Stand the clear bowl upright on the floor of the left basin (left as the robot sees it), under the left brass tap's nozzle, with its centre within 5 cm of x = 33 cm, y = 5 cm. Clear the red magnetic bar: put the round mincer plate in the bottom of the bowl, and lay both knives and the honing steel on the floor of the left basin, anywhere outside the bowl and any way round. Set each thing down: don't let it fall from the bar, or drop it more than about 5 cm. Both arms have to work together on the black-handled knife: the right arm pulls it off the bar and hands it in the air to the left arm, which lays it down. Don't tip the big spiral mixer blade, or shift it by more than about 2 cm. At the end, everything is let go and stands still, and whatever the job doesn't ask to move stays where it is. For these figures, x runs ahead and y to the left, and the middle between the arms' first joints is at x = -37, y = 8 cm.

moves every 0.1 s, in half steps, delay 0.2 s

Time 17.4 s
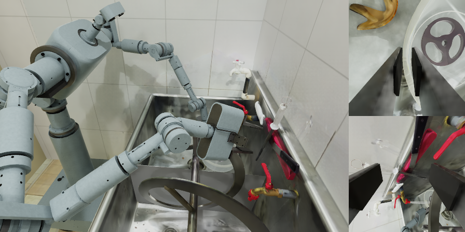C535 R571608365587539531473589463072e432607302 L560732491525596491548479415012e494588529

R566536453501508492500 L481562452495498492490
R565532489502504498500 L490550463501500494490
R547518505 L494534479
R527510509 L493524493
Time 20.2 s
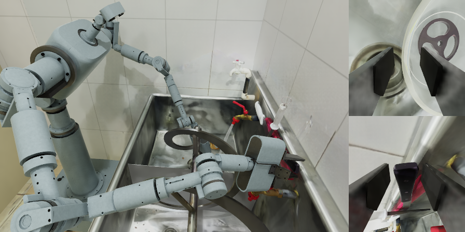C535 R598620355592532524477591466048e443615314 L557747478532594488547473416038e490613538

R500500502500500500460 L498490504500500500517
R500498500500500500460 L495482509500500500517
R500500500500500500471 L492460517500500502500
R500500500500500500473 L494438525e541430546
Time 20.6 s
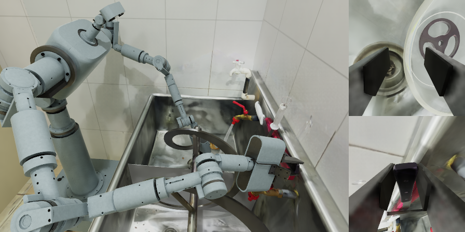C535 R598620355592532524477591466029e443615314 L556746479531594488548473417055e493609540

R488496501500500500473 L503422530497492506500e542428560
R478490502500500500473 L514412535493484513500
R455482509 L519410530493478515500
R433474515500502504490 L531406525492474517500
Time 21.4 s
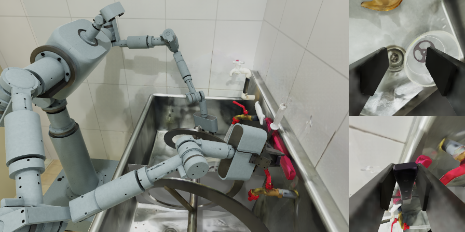C535 R582613363589540523468589467029e439611308 L559711490518598488573479435055e504582557

R457452589504504522490 L500402502503472506500
R455460591502506524490 L496404500503472506500
R457476595500506524490 L494404499502472504500
R458498601499506526490 L494404497502474504500
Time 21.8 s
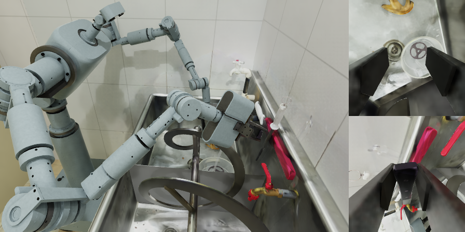C535 R572604380581555520451582471029e451605315 L557691491513599493587485453055e504567558

R460520600499506526490 L491404495502474504500
R461534596498506524490 L491404495500474502500e485426489
R467546590496506524490 L491404493498476502500e481424494
R471556589496506524490 L491404493500478500500
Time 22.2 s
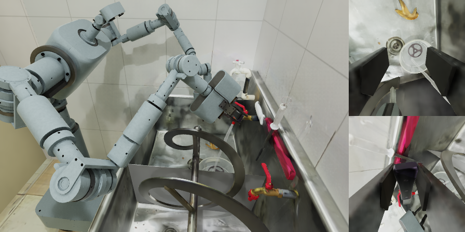C535 R562608401570570515435571474029e465600329 L555671490511599496595488472055e502553558

R470564585496506524490 L489404491498480500500
R472564583496506524490 L487406491496480500500
R475562587498506524490 L489406491494482497500
R475562591503506526490 L487408489494484497500e464422502
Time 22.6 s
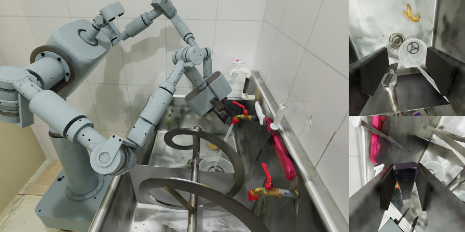C535 R556621418556583509421556476029e473600347 L552651489510599497599489489055e498537557

R479558593507506527490 L487416491494486499500e461426494
R481554594511504527490 L491422491494488497500
R486548602515504527490 L493442493496490496500
R490542601519506528490 L495454494496492496500
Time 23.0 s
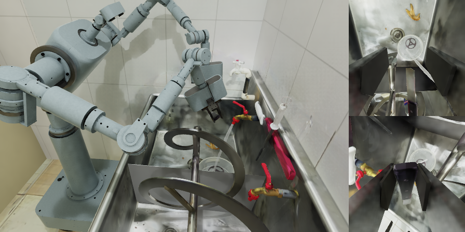C535 R552634437539591510410540481029e478602365 L549633487513599494599487500055e492524558

R494532601525506530490 L496470496498494498500e473462487
R498526601529504527490 L498482498e474468477
R501516586526504521490 L502492502
R501512568522504520490 L500496500
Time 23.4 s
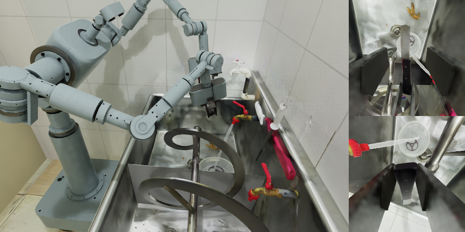C535 R551641459520594526403523491029e480603381 L547627486513599492599487505055e488518558

R500506544515502513490 L502510500
R501502528509500507490 L504524498e494498480
R499502512 L506546497e497506470
L508564497
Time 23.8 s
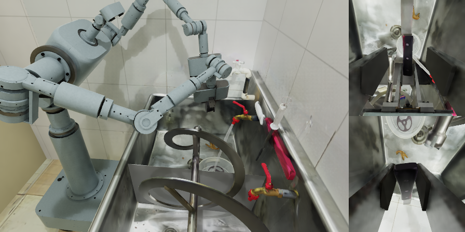C535 R551643470511592537401514495029e479603389 L548628485514599492599487505055e487518555

L506562495
L506552497
L504534500
L502520500e496502482
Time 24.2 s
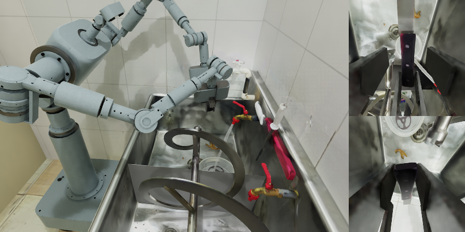C535 R551644470510592538401513495029e479602389 L550641485514599492599487505055e488521550

L502508498e494496484
hold
hold
hold
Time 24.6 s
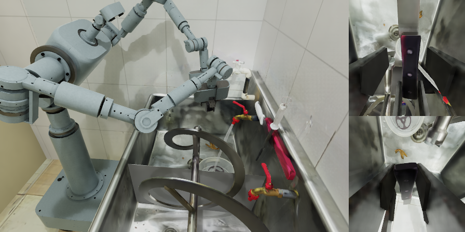C535 R551644470510592538401513495029e479602389 L550644484513599493599487505055e489523548

L504496502498500500460
L510492501498500500460
L508496501500500500462
L502500500500500500474
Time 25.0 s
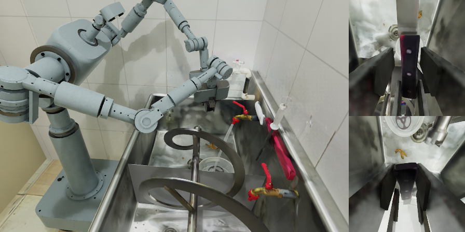C535 R551643470510592538401513496029e479602389 L551643485513599492599487504026e489523548

L500500500500500500474
L500500500500500500474
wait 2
R500500500500500500533
R500500500500500500533
R500500500500502500523
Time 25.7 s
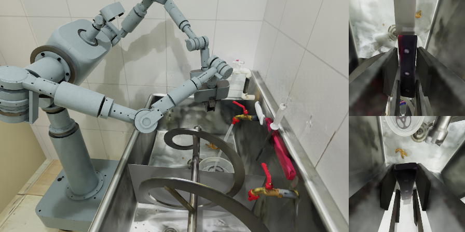C535 R551643470510592538401513495037e479602390 L551643485513599492599487504026e489523548

hold
hold
hold
hold
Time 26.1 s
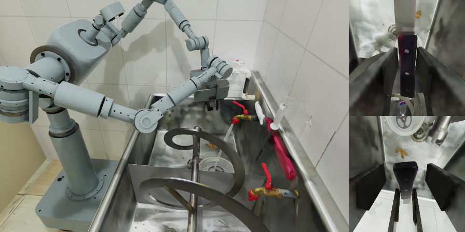C535 R551643471511592538401513495061e480602389 L551643485513599492599487504026e489524549

R499482492 L503518506
R496464484 L505536514
R496436462495496494500 L500564540502506504490
R496412442491492489500 L496588561505510506490
R506412419480484476500 L487598572507518509490e529544527
R512424400469476467500 L477598575507528513490
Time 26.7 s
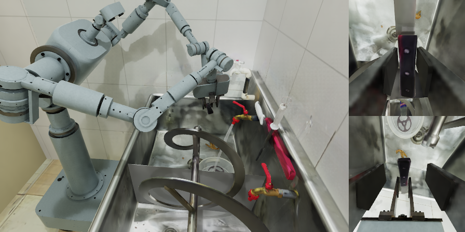C535 R549631463512593535402516492061e481597384 L552655492512599493599488501026e493529552

R514428394464474461500 L468604565508532515490
R515432390464474459500 L459610556510534515490
R520438396462472460500 L457612549510538515490
R528444397462472460500 L452614543510540515490
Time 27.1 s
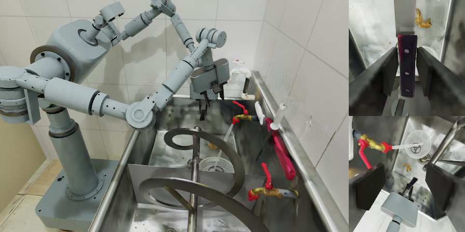C535 R552614441534593516414537466061e482589369 L546677506501600497597499476026e499542557

R535452404464472459500 L448614539510538515490e517582488
R539462412464472459500 L443612538510538515490
R546472419462472462500 L441610538510538515490
R553480424464470461500 L438610538510536515490
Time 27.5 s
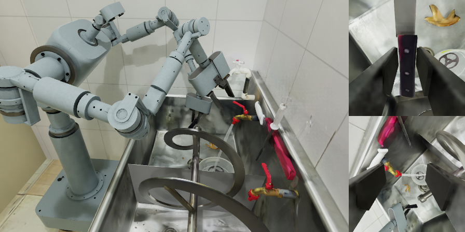C535 R559604421560580502439547436061e479584352 L536701516491599506584511448026e503559557

R557488430464470459500 L435606537507534513490
R562494436464470459500 L433606535507534513490
R572506437466472463500 L441612530507530513490
R582510438466474465500 L448616525505526510490
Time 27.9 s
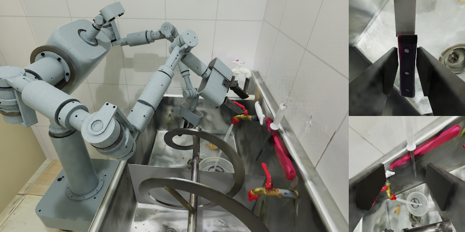C535 R573599407582557500472540413061e472585335 L523723523484597516565523428026e503578554

R574520460478484478500 L465612514503514506490
R566530481491494491500 L484606504
R548522493 L490568501
R528514497 L496530500
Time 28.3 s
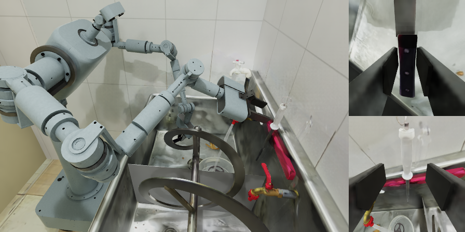C535 R589602399591541503491528404061e466589327 L517746526482596520556527421026e500596551

R512506499 L494514501
L498508500e498520516
Le500514516
L498502496
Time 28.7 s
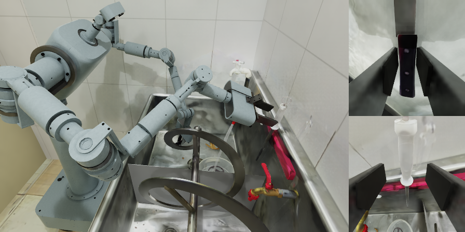C535 R593604398591541503491528404061e467590329 L516751526482596521554527421026e498604551

hold
hold
hold
hold
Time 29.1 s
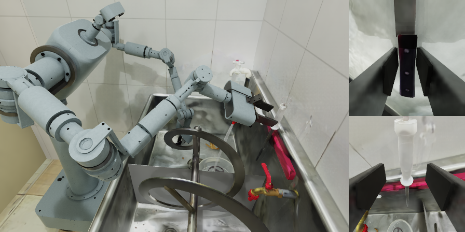C535 R593604398591541503491528404061e467590329 L516751526482596520555527421026e498606552

R506500499 L500500500500500500516
R514502499 L500500500500500500516
R524508500 L500500500500500500510
R532512499
R530512499 Le499510514
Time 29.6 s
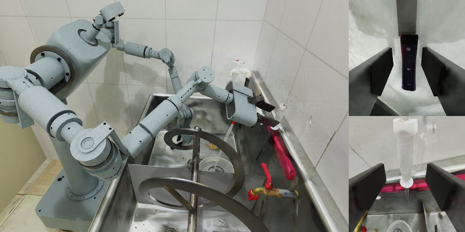C535 R596605398591541503491528404061e468590330 L516751526482596520555527421042e498606553

R524510502 Le500512516
R516508500
R510506501
R504502500
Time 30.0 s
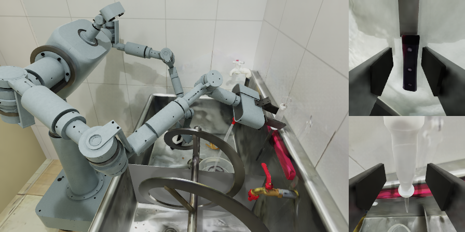C535 R601608398591541503491527404061e470591333 L516751527482596520555527421042e498607554

hold
hold
hold
hold
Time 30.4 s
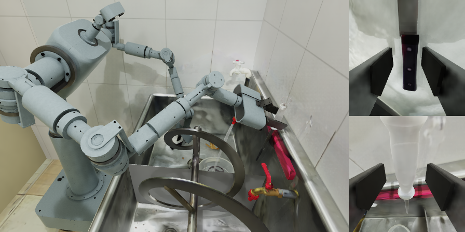C535 R602608398591541503491527404061e470591334 L516751526482596520555527421042e498607554

hold
R500500500498500500460 L500486500500500500508
R500500502498500500460 L500474500500500500508
R500500500500500498460 L506446495
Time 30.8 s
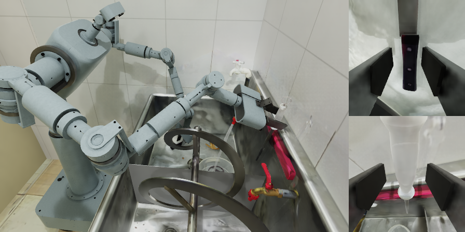C535 R602608398591541503491527404044e470591334 L516751527482596520555527421047e499604554

R500500500500500500473 L509424493500498500500
R488496501500500500474 L522414480500492500500
R476492502500500500474 L535412466500488498500
R454484505 L540414458498486498500
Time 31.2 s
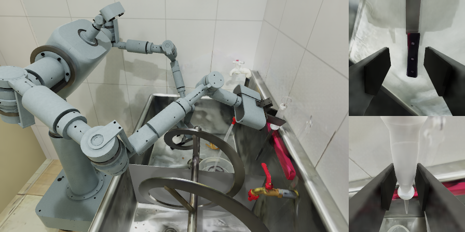C535 R601608398591541503491527404027e469591333 L517736525480596520557528423050e502594556

R435474509502502502490 L546416455498486498500
R425462516509510509490 L544418455500486500500
R422456520516516517490 L544416453498484498500
R420450528520518520490 L542416456498484498500
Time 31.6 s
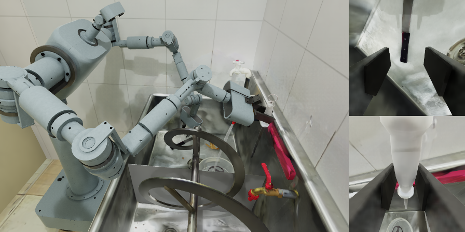C535 R588604399589546500485529405027e469588331 L526718516478596518565528430050e503584554

R421448530522522524490 L538414460498484498500
R421454534525526526490 L538412462496484496500
R421462536523528526490 L535408466496486496500
R426482540521532526490 L531406471496484496500
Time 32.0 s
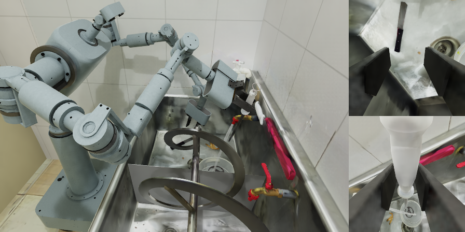C535 R570594405578562494462539416027e473581338 L534700507478597513574526438050e504575552

R432500543519534526490 L528404475496484496500
R438520544515536529490 L526400477496486496500
R444534540513536527490 L524400481493486495500
R448548543511536527490 L518400480492486497500
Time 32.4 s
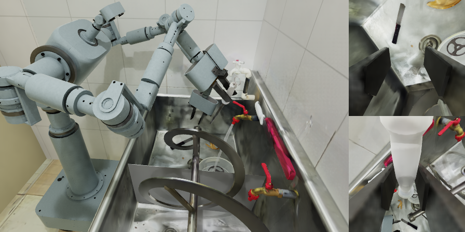C535 R554594413561578484434539436027e480575353 L539679501478597508581522446050e503563553

R454560541509540527490 L516396482492486497500
R457566551511540527490 L514398477492486499500
R459568554515536527490 L512400475492486499500
R466566560519536526490 L507400471488486501500
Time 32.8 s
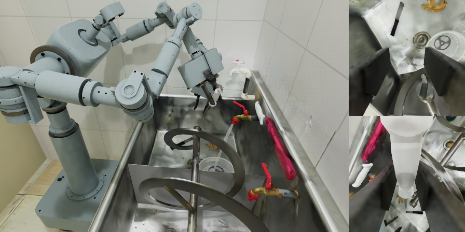C535 R544606421538589476411528463027e483577370 L542658497479598500587519454050e502551557

R471564567521536526490 L505402471488488503500
R473564571524534524490 L503410472488490501500
R477562575526534521490 L501418470488490501500
R480558578530532521490 L500436478492492503500e487470495
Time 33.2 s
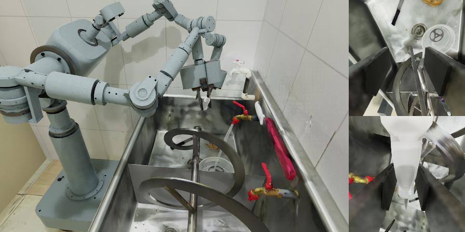C535 R537619435515598485401514493027e483585383 L543638491478597489591516461050e500542559

R482556582532532521490 L500450482494496503500e489474491
R486552582532530519490 L501466488496498500500
R488550584532528517490 L501480492496498500500
R489542567527524513490 L500490496
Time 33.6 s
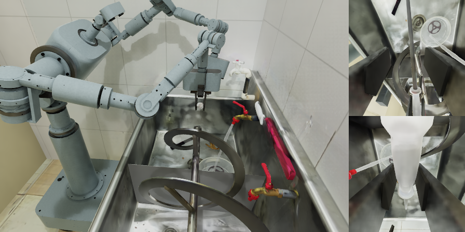C535 R534631453500600507402498520027e481593392 L543626487477596483592516465050e498538559

R491534553521520510490
R493524535513512507490 L498512498
R494514521509506505490 L496524496
R497506510 L489544493
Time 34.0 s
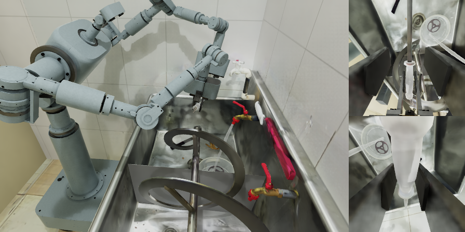C535 R533639465494597524407486534027e479601395 L543625486477596482592515465050e498537559

L485562489
L483560492
L487548493e501510490
L491532495e501506490
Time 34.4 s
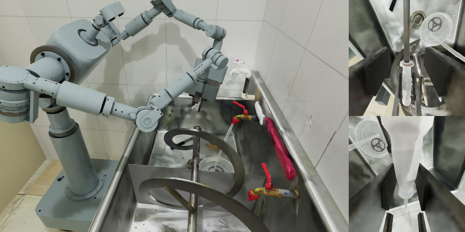C535 R532640466493596526407484535027e479603396 L541636484477596482592515465050e499540559

L494520499
L498508498
hold
hold
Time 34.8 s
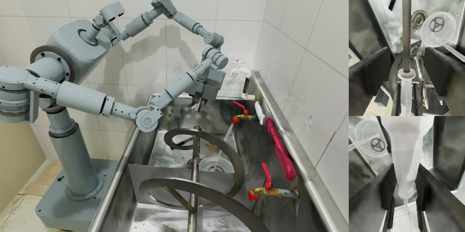C535 R532640466493596526407484535027e479603396 L540641483477596482593516465050e499541558

hold
L498508498500500500460
L496518496500500500460
L496512498500500500467
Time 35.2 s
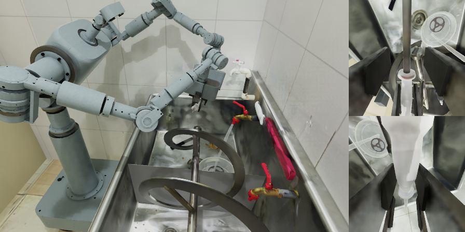C535 R532640466493596526407484534027e479603396 L540641483477596482593515465033e499541558

L498502500500500500486
L500500500500498500489
L500500500500500500489
L500500500502500500490
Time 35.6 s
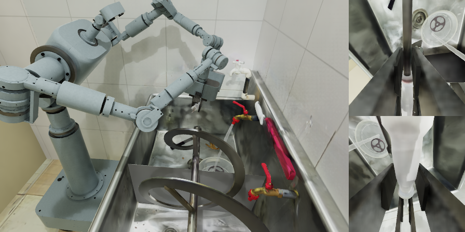C535 R532640466493596526408484535027e479603396 L539643483477596482592515465011e500542558

hold
hold
hold
hold
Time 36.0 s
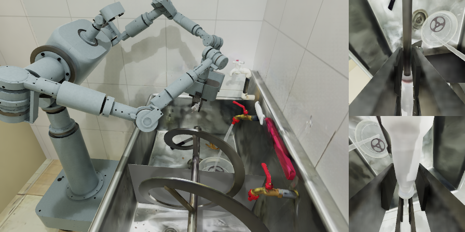C535 R532640466493596526408484535027e479603396 L539643483477596482592515465011e500542558

R500500500500500500536
R502500500500500500536
R500500500500500500526
R500500498500500500505
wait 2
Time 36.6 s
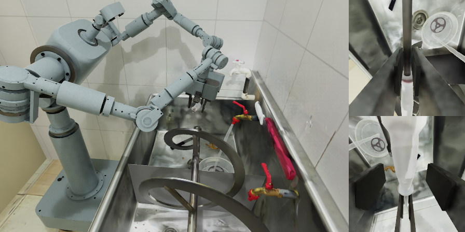C535 R532639466493596526407484534063e479602396 L539644483477596483593516466011e500542558

hold
R502482496 L498516504
R503464492 L499534508
R509436471497498490500 L499562528504514500490
R517412450494494480500 L493588547508528499490
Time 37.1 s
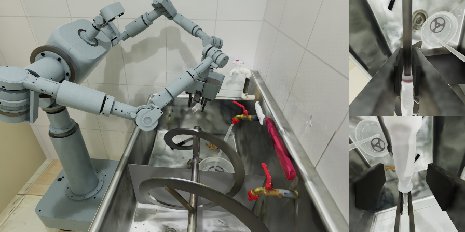C535 R533635466493596526407484534063e480600394 L539647483478596483593515465011e500544557

R527422429490488463500 L488598558512540499490
R533440412487484447500 L486600564514548499490
R535452408486484443500 L480606556512542497490
R535458406486484443500 L471608547510536497490
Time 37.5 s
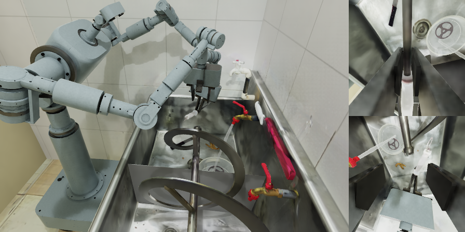C535 R538619452517596520404512527063e481597383 L538666495476597497579517441011e502553557

R539470412484484443500 L464610540510530497490
R544476419484486443500 L461610534508526497490e502538480
R558492438484488443500 L459610528506522497490
R569506451486488441500 L456612522506516497490
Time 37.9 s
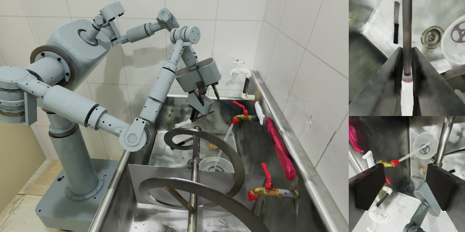C535 R547611434555582515417554512063e477603362 L531690504480598509563519425011e503563554

R582534472487490447500e450570443 L453610513506512497490
R594554499487492451500 L448612507504508498490
R594566517490494457500 L446612501
R589574527492494463500 L445610497502502500490
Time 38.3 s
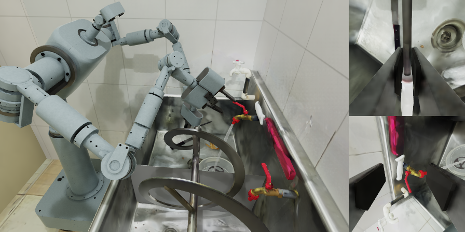C535 R566614430584552515448585500063e469615349 L522714507484598513556520420011e502574548

R593570525493496469500 L457612496
R593566527493496475500 L464618498e479610492
R578550520497498486500 L478604498e476608502
R566536514 L486594499
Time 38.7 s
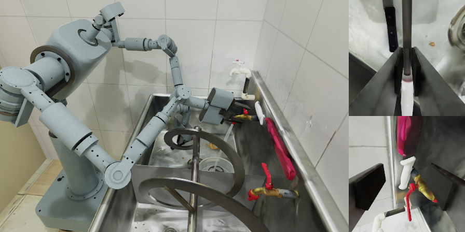C535 R587628435594529516472596492063e464626353 L513738506486598515555521419011e499591544

R545518510 L494560501
R528508503 L492528501
R514504501e499506512 L498512500
Re497508506 L500506500e498522520
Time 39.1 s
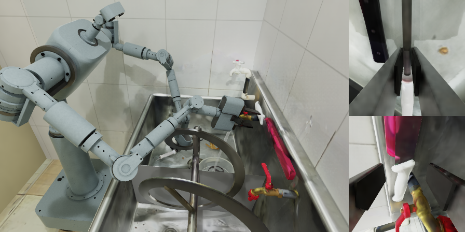C535 R597634437595528516473596492063e465627360 L512751507485598515556521420011e495607544

Le500518520
L496502496
hold
hold
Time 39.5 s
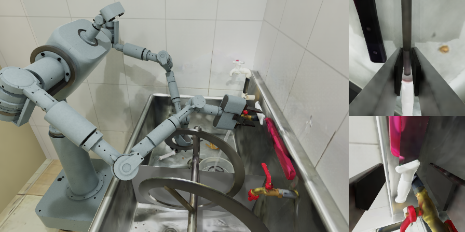C535 R598633437595528515473596493063e465627361 L511752506485598515555521419011e495610545

R504504502500500498500 L500500500500500498516
R511508505 L500500500500500498516
R523514508 L498500502500500500507
R535514509 Le497514514
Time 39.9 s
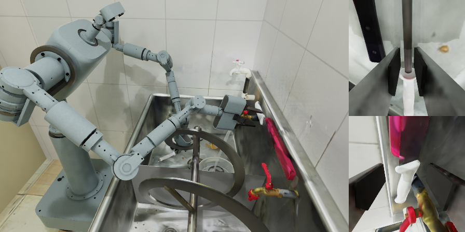C535 R599634437595527515474596492063e465627362 L511752506485598515555520419027e495610546

R533514507 Le498518518
R529508505
R518506502
R510504501
